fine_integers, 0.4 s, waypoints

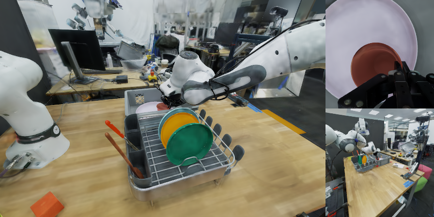R 790 356 84, 39 6 -92, -37 -91 -21, 5. Camera 180 578 496, 80 -24 -54, -28 -96 2
78955,35569,8355,-28798,6187,-5630,502

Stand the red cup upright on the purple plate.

79424,35380,8453,-28756,6231,-5684,0
